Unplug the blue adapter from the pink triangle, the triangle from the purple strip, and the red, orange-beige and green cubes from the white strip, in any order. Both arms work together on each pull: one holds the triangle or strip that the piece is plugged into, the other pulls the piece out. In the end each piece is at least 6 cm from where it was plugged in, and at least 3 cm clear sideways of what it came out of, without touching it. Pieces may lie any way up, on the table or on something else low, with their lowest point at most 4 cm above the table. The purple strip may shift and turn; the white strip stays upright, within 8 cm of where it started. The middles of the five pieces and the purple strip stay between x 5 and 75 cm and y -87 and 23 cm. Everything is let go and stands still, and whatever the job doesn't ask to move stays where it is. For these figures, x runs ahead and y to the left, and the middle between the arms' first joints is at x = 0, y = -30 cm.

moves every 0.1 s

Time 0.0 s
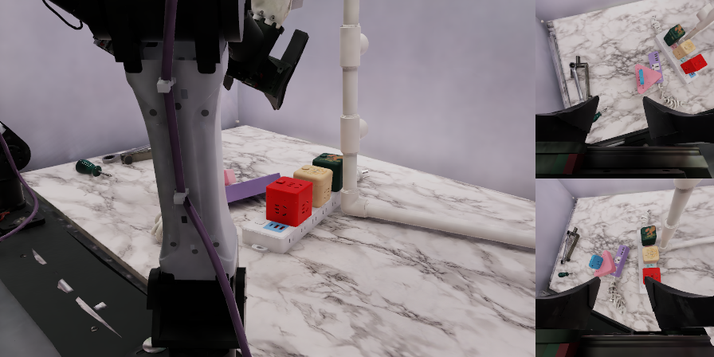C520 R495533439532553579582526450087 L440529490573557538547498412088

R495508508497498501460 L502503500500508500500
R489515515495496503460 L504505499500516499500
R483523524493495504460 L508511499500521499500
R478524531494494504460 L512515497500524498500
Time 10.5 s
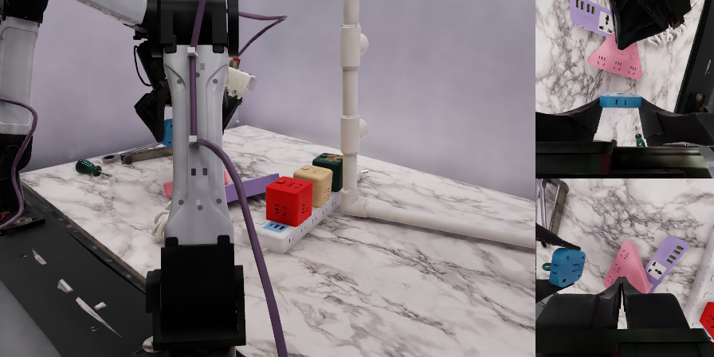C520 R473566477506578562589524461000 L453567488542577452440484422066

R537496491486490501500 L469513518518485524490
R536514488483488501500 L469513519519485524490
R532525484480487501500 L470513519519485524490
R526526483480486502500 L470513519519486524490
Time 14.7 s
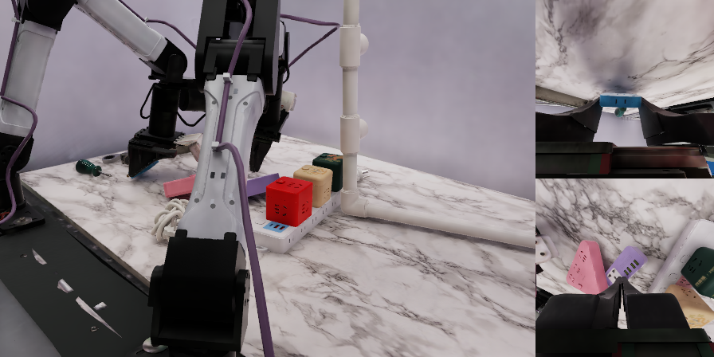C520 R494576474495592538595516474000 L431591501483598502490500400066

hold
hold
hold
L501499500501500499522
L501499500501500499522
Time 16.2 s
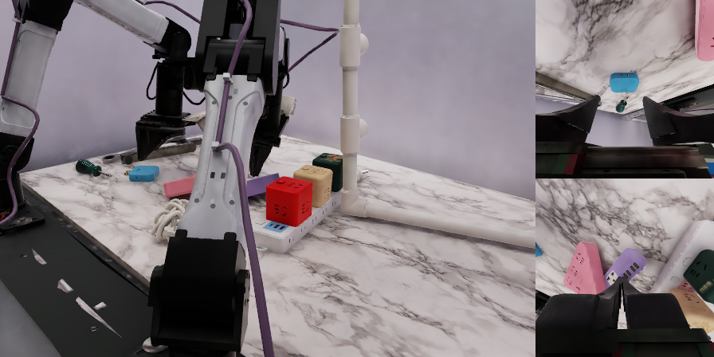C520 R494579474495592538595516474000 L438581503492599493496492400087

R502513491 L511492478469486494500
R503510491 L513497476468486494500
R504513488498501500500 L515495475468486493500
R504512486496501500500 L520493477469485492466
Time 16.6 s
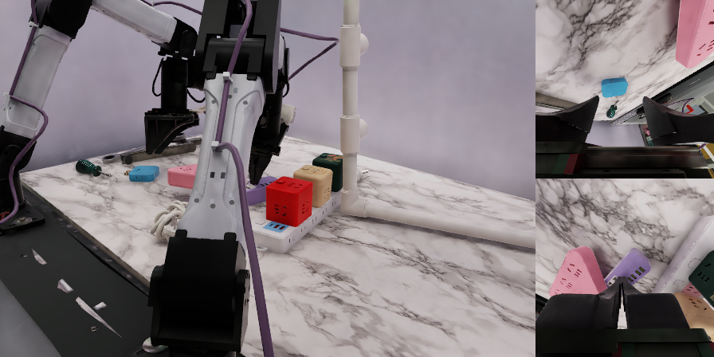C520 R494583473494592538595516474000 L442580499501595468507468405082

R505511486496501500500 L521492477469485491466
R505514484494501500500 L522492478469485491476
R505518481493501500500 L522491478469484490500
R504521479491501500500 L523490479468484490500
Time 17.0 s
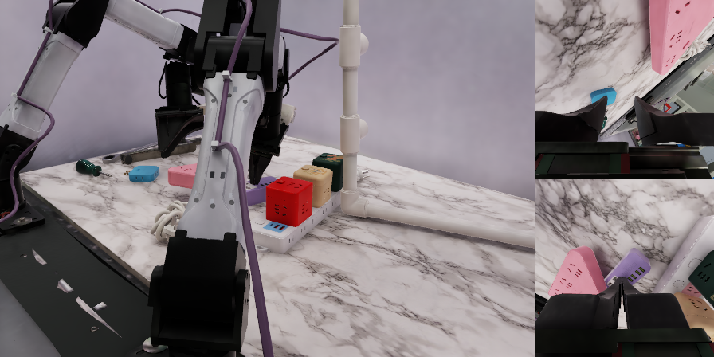C520 R494583473494592539595516474000 L448579496513584448514446417053

R505524477490501500500 L524489480468484490500
R505524477489501500500 L525489481468484490500
R505524477489501500500 L525489481469483489500
R505524477489501500500 L526489481469483489500
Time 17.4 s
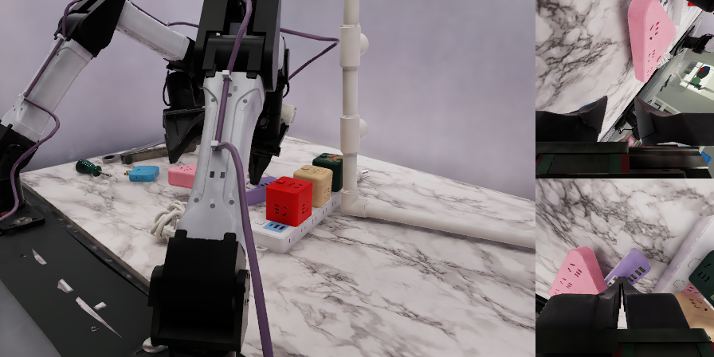C520 R494583473494592539595517474000 L454578492527568432519427434053

R505524477489501500500 L526488483469483488500
R505524477489501500500 L527491484469483488500
R505524477489501500500 L526493486470483489500
R505524477489501500500 L521492490476486490500
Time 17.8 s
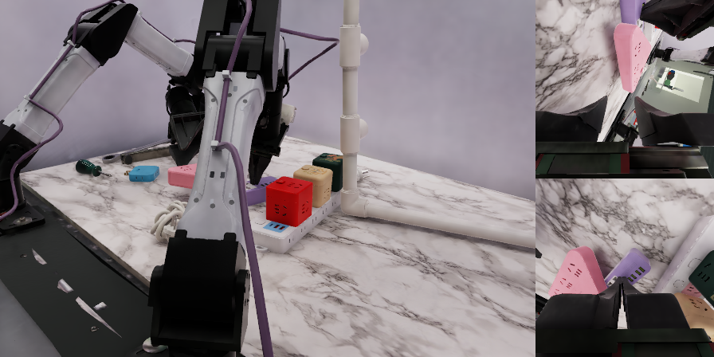C520 R494583473494592539595517474000 L461578488540548422520412456053

R505524477489501500500 L516494492481488491500
R504524477489501500500 L512496493485490493500
R505524477489501500500 L509500492486491494500
R505524477489501500500 L508504493487492495500
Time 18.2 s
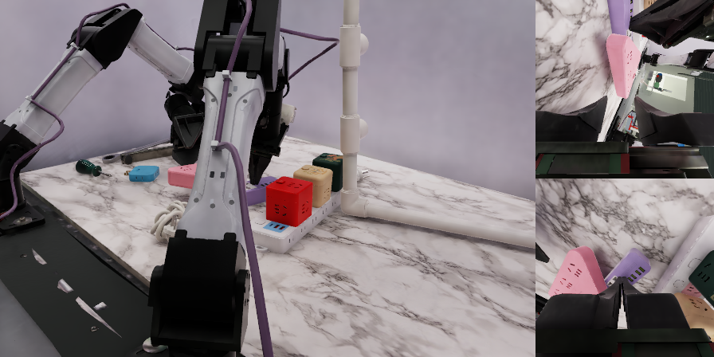C520 R494583473494592539595517474000 L463577486547538420518408466053

R504524477489501500500 L508507493488493495500
R505524477489501500500 L508508494489493495500
R505524477489501500500 L508506495491494495500
R505524477489501500500 L507503496492495496500
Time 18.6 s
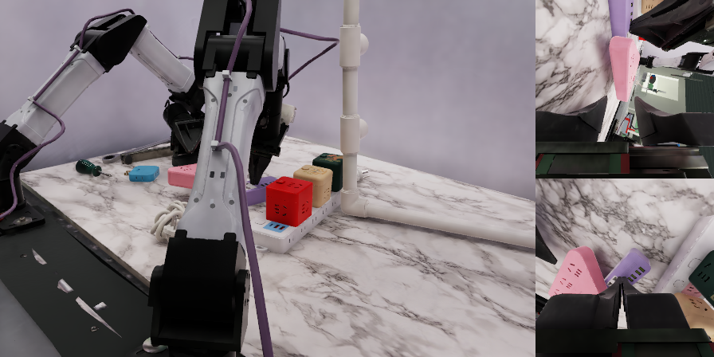C520 R494583473494592539595517474000 L464579485550532420518405473053

R505524477489501500500 L506502498494495496500
R504524477489501500500 L505501498495496497500
R505524477489501500500 L504501499495496497500
R505524477489501500500 L504500498495496497500
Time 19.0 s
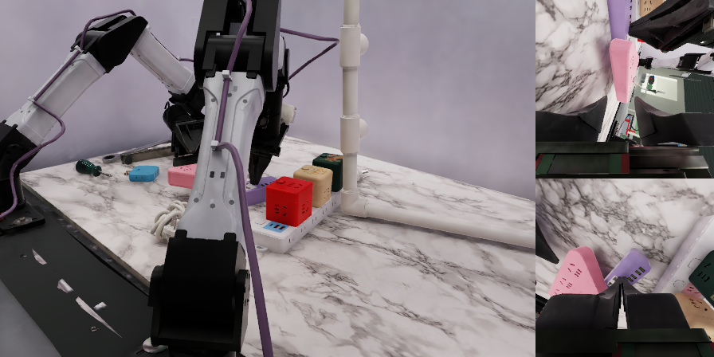C520 R494583473494592539595517474000 L465579485552530420517405474053

R505524477489501500500 L503500499495497498500
R505524477489501500500 L502501498496498499500
R505524477489501500500
R504524477489501500500 L500498500
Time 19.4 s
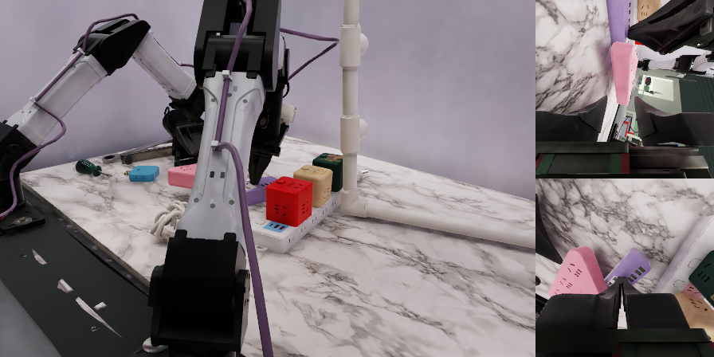C520 R494583473494592539595517474000 L466580485554527420515404478053

R505524477489501500500 L499497500
R505524477489501500500 L499497500
R505524477489501500500 L499498499
R505524477489501500500
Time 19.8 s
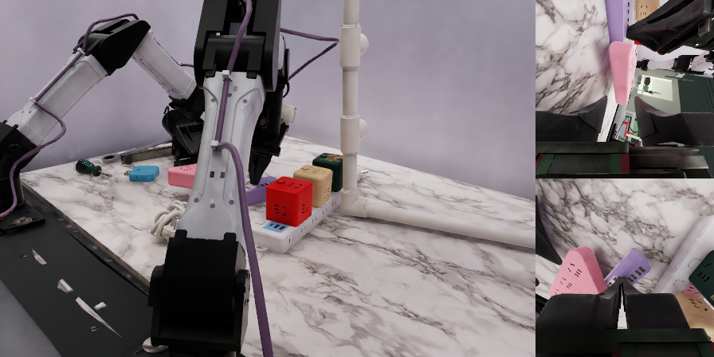C520 R494583473494592539595517474000 L466579484554526420516403479053

R505524477489501500500
R505524477489501500500
R505524477489501500500 L501500499
R505524477489501500500 L503500498501501500500
R504525476489501500500 L506500495
R504527476488501500500 L509501492
R503528476488501500500 L512502487
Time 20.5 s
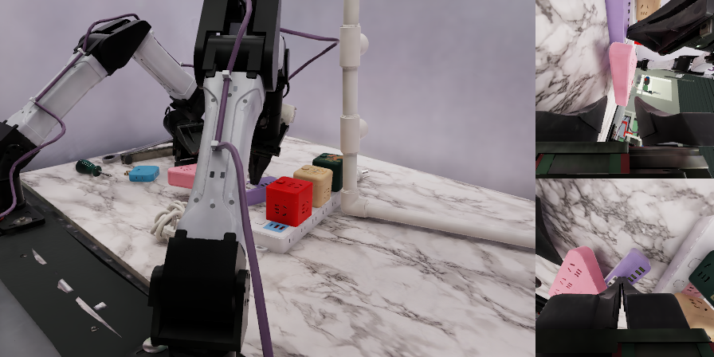C520 R494583473494592539595517474000 L466580483553526420517404480053

R503529476487501500500 L514502484
R503530475487501500500 L515499485
R502532475486501500500 L517495488504500496500
R502533474486501500500 L518491491504499495500
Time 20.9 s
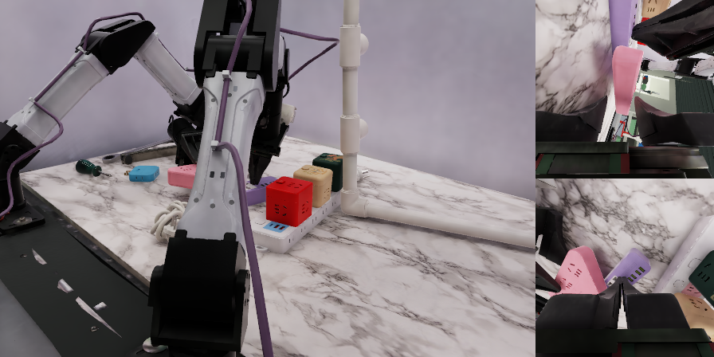C520 R494583473494592539595517474000 L469582477551527418519404481053

R502534474485501500500 L517492491504499495500
R501536474485501500500 L515493491503498496500
R501537474484501500500 L515493492503498495500
R501538473484501500500 L514492495503498495500
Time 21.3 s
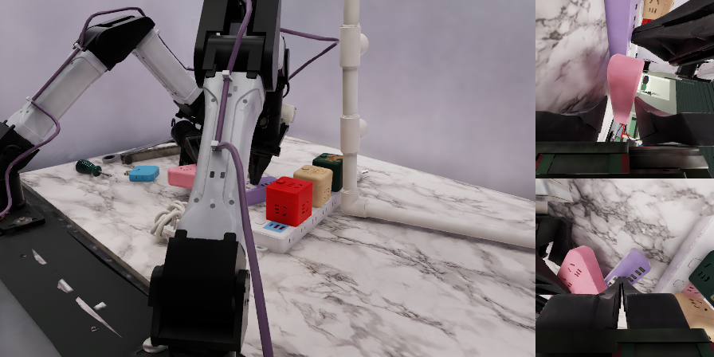C520 R494583473494592539595516474000 L471583473551527418520404481053

R500539473484501500500 L514491497503498494500
R500539473484501500500 L511491499503499495460
R500539473484501500500 L509491501503499495460
R500539473484501500500 L507494502505500495460
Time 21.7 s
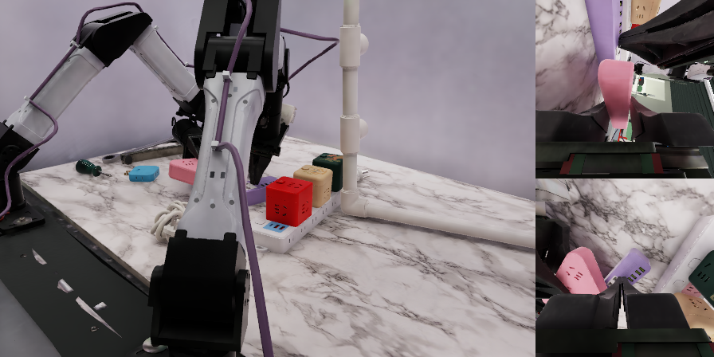C520 R494583473494592538595516474000 L474579472554522419518403486033

R500539473484501500500 L503506503509502498468
R500539473484501500500 L502507503509502498468
R500539473484501500500 L502507503509502497468
R500539473484501500500 L502500504510502497490
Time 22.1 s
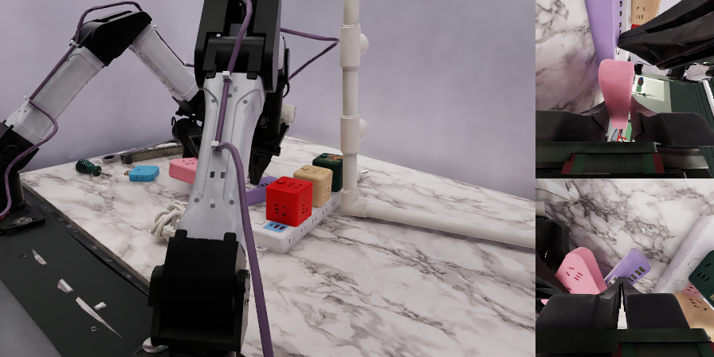C520 R494583473494592538595516474000 L474579472554522419519403487032

R500539473484501500500 L501493505509502497490
R500539473484501500500 L501486505508502497490
R500540473484501500500 L501482506506501497490
R500540473484501500500 L501482505505501497490
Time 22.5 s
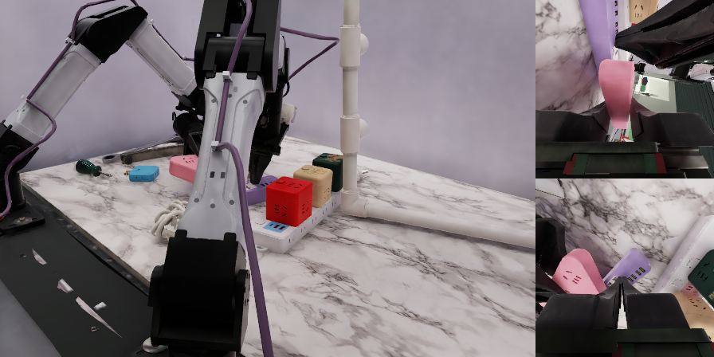C520 R494582473495592538595516474000 L474577471553525419518403481031

R499540473484501500500 L501479505504501498490
R499540473484501500500 L501477504503500498490
R499540473484501500500 L501475504
R500541473484501500500 L501474503
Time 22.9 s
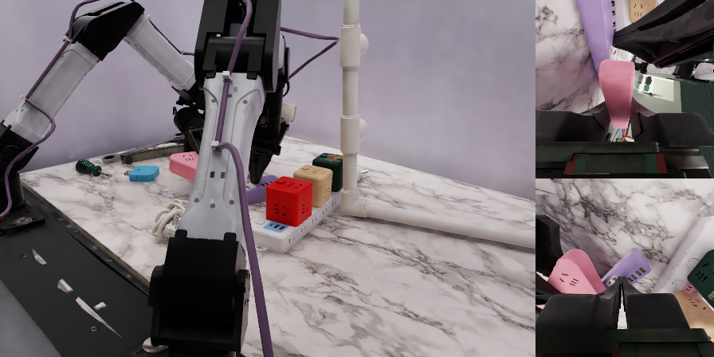C520 R494582473495592538595516474000 L474576472552529420517404476031

R500541472484501500500 L501472502
R500539473485501500500 L502471502497499498490
R499539473485501500500 L503472502496499498490
R499539473485501500500 L503473502496498497490
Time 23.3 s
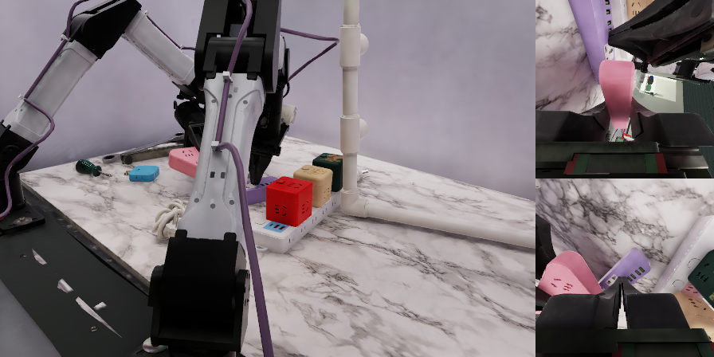C520 R494583473495592538595516474000 L474574472551531420518405474030

R499539473485501500500 L502477501496498497490
R500539473485501500500 L502479500496498497490
R500539473485501500500 L502480500496498497490
R499539473485501500500 L502479500496498497490
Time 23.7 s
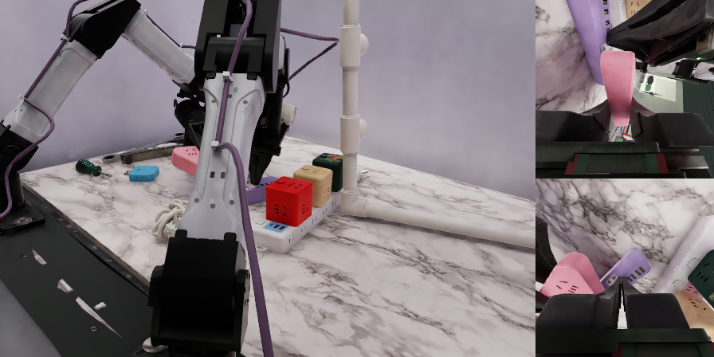C520 R494583473495592538595516474000 L474573472550531420518405475030

R499539473485501500500 L502480501496498496490
R499539473485501500500 L503484501496498496490
R500539473485501500500 L503489502497498496490
R500539473485501500500 L503494502497498497490
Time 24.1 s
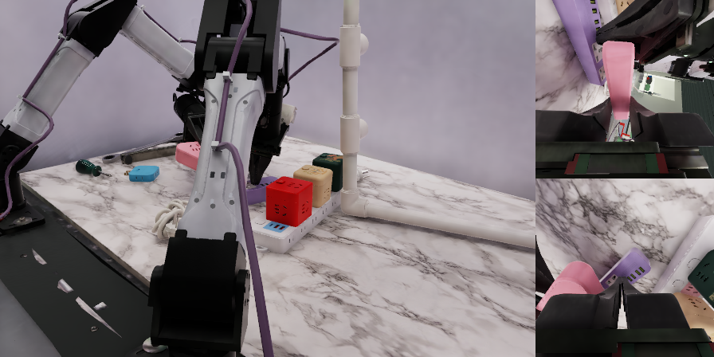C520 R494583473495592538595516474000 L474569472551529419517404476030

R500539473485501500500 L502497502498498498490
R499539473485501500500 L502498502
R499539473485501500500
R499539473485501500500
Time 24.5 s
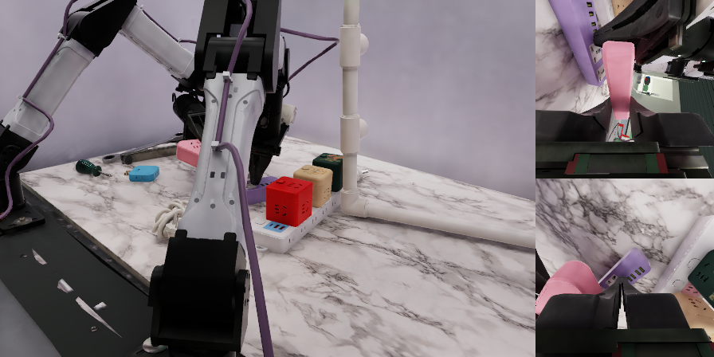C520 R494583473495592538595516474000 L474568472553527419516404478030

R500539473485501500500
R500539473485501500500
R500539473485501500500
R499539473485501500500
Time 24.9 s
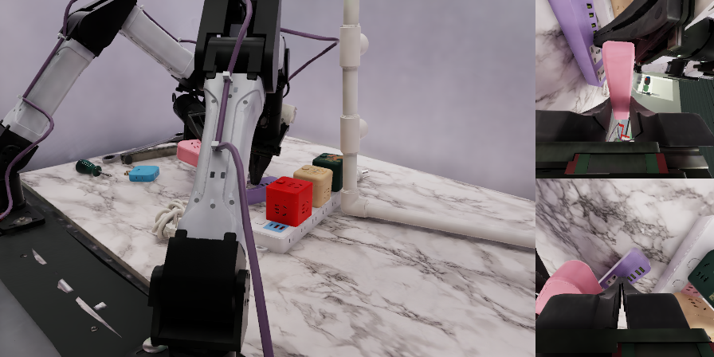C520 R494583473495592538595516474000 L474568472553527420515404478030

R499539473485501500500
R499539473485501500500
R499539473485501500500
R500539473485501500500
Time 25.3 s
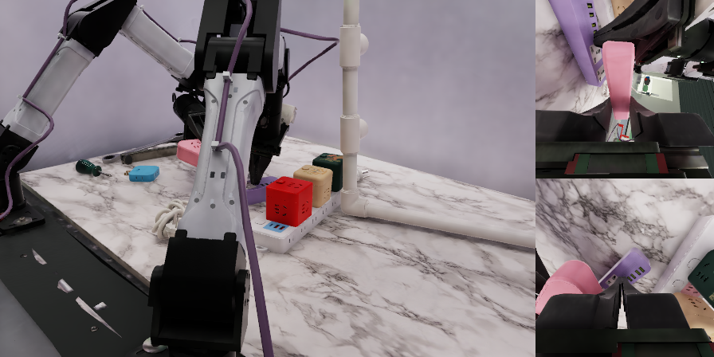C520 R494583473495592538595516474000 L474568472553527420516404479030

R500539473485501500500
R500539473485501500500
R499539473485501500500
R499539473485501500500
R499531479488501500500 L491496511503501499490
R500522485492501500500 L484491523506501498490
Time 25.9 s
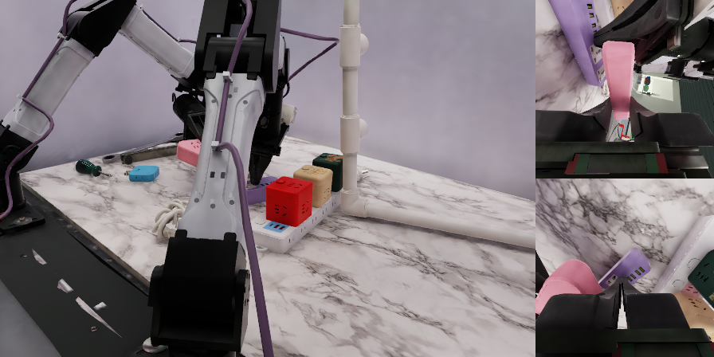C520 R494583473495592538595516474000 L474567473554527420514404477030

R500519486493501500500 L482490525506501497490
R500510493496501500500 L487493531512501496490
R499500500500501501500 L492499530516503496490
R499485500 L503504529521504495490
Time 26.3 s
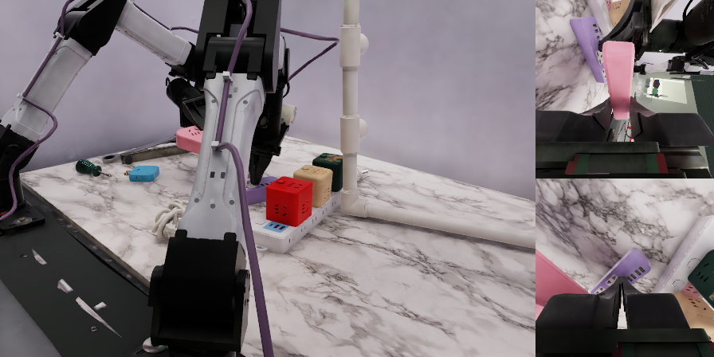C520 R494582473495592538595516474000 L472563484559531425505406466030

R500471499 L511506531524504493490
R500458499501502499500 L516511529524503493490
R499455495501503498500 L521514529525502493490
R498471489498503499500 L517513524520501495490
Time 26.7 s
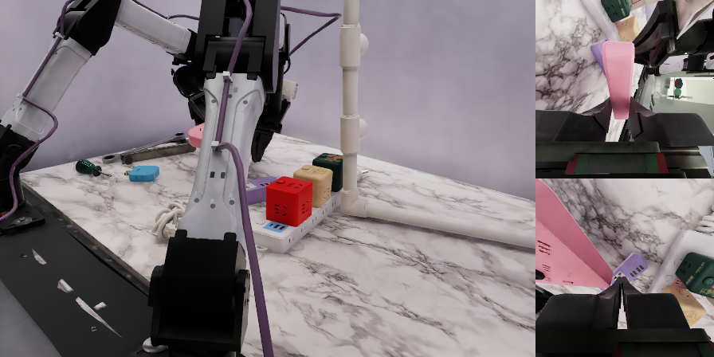C520 R495571477496590543595516474000 L477563492562539432495415447030

R501470478500506496500 L519512523520501495490
R502464472504509493500 L522510522521501494490
R503460471506509492500 L521508520519501494490
R505456471513511489500 L525507524522500493490
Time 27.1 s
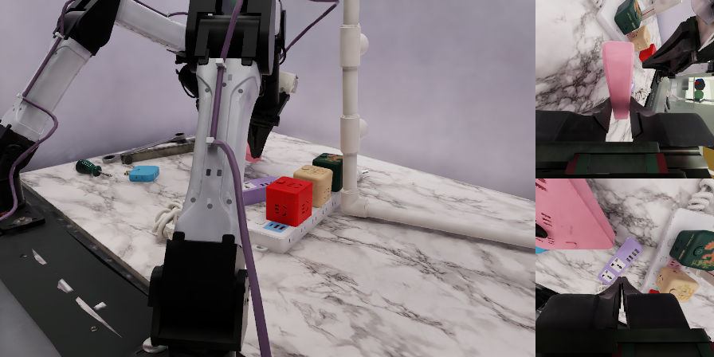C520 R495565468503591542595511470000 L482565498565545438490425435030

R508462471518513487500 L529507524524500492490
R508479472514512489500 L526505521521501493490
R510483472516513488500 L529504523523501491490
R512483476519514487500 L530503526524500490490
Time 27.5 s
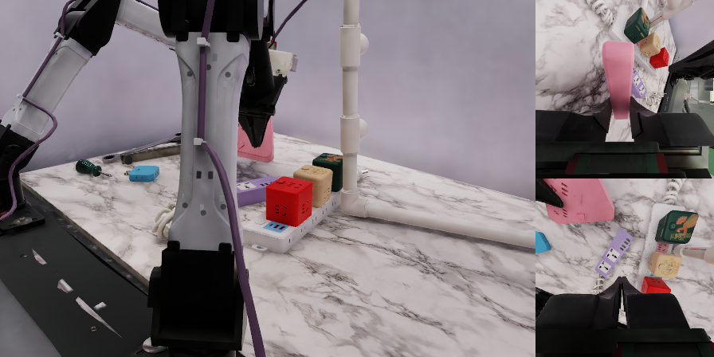C520 R496559457516584551593505463000 L488567502568549446484437424030

R512490476516512489500 L526505524522500492490
R512485473517513488500 L528506525523499491490
R514481474520514487500 L530507525525499490490
R512487475517513488500 L528507523522499491490
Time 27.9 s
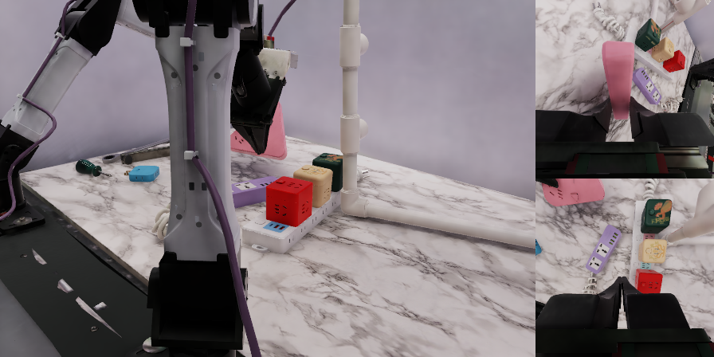C520 R497558446529576559589500455000 L494568508573551454479453414030

R512489470517514488500 L528510524523499491490
R513488470519515487500 L528512525525499491490
R513493472516514489500 L525514522522499492490
R513495468517515488500 L524522521524499491490
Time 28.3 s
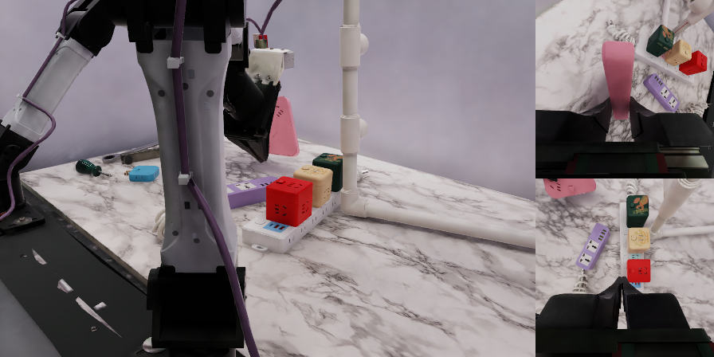C520 R499557436542564565585497448000 L500569512578551462476469408030

R515494469519516487500 L523528521525499490490
R513499472516514489500 L519527519522499492490
R513507472516515488500 L516524517521499492490
R514512475517515488500 L515520516520499492490
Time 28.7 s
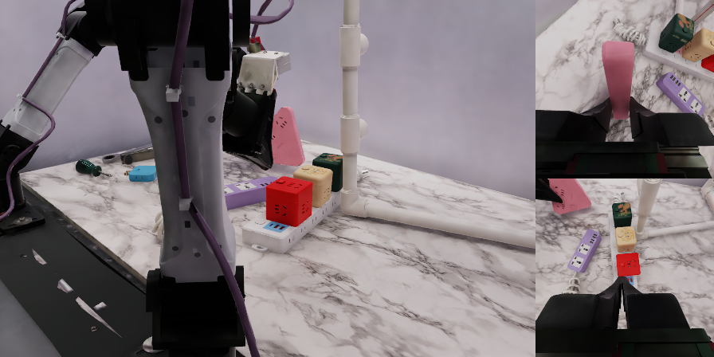C520 R500559427554550568580495440000 L502576514581550469474483405030

R512518476515514489500 L512521513517499494490
R511521483513512492500 L511515511514498496490
R510515495513511494500 L512506511512498496490
R508516499512509496500 L511504510510498497490
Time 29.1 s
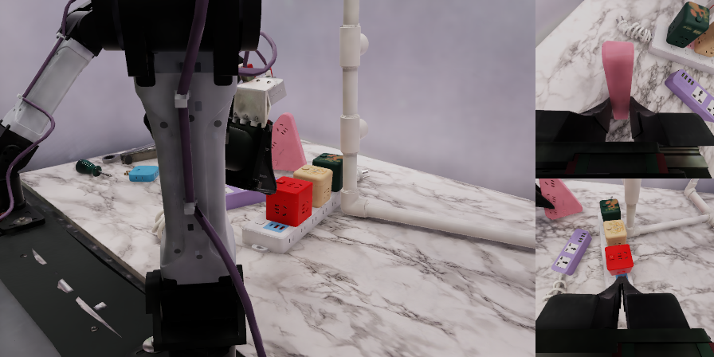C520 R501567422562540567575495434000 L503580515582549472473490404030

R506520498508507497500 L508505508509498498490
R506516497506506497500 L507505508508498499490
R505511497506506498500 L507506507508498500490
R504510497505505498500 L506504506506499500490
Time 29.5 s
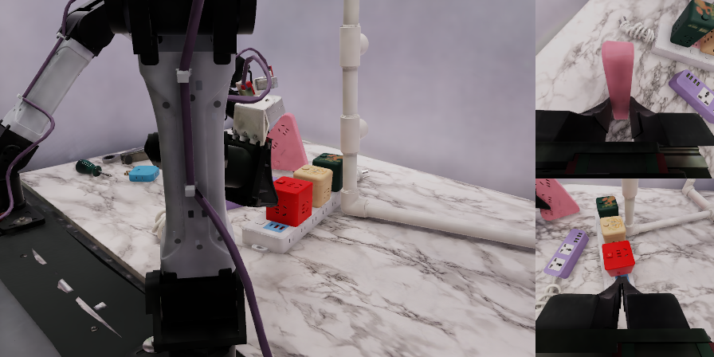C520 R502572423565536567573497431000 L504580516583549475474494404030

R504512495504504498500 L504503505505499500490
R504513493503504498500 L502503504
R505513492502504498500 L501503504
R504512493502504498500 L500503502
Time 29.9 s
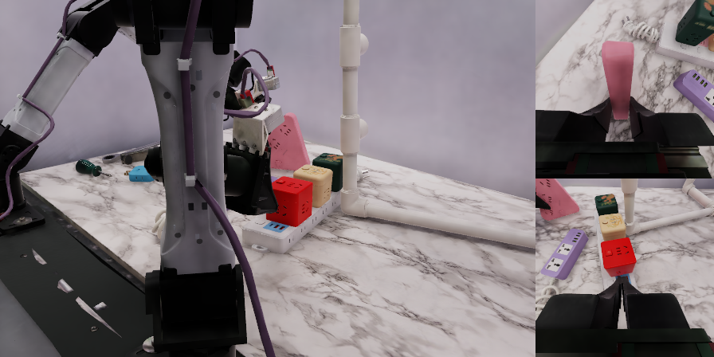C520 R502575424566534567572498431000 L505580517584550477475498403030

R504512492501504498500 L500503500
R504510492501504498500 L500503500
R504507491500503498500 L500503500
R504505491500503498500 L500503500
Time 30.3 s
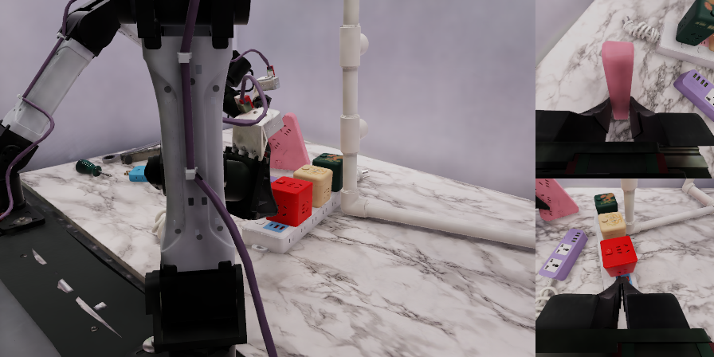C520 R502576424566532567571499430000 L505580517584550477475498403030

R504505491499503498500 L500503500
R504506490499503498500 L500503500
R504507490498503498500 L500503499
R504506491498502499500 L500502500
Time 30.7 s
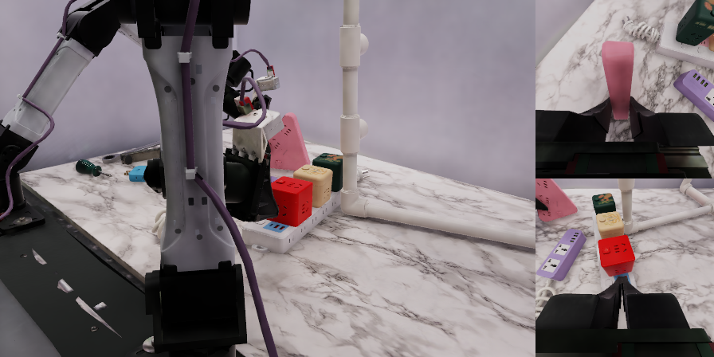C520 R502577423568532566570498429000 L505580517584550477475498403030

R503504494 L500502499
R502501497 L500502500
L500502499
L500502499
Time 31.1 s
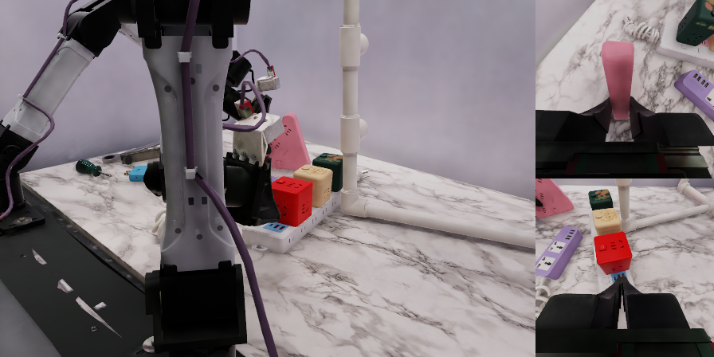C520 R503578422568532566570497429000 L506580517584550477475499403030

L499502499
L499502499
L499502499
L499502498
L499502498
L498502499
L499502499
L499502499
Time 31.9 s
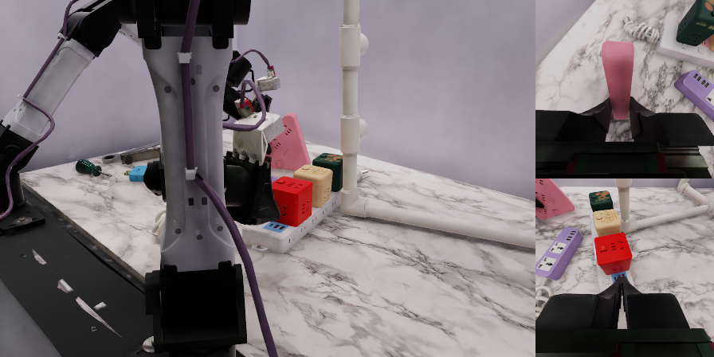C520 R503577422568532566570497429000 L506580517584550477475499403030

L499502499
L499502499
L499502499
L499502499
L499502499
L499502499
L499502499499500500540
L499502499499500500540
L499502499499500500540
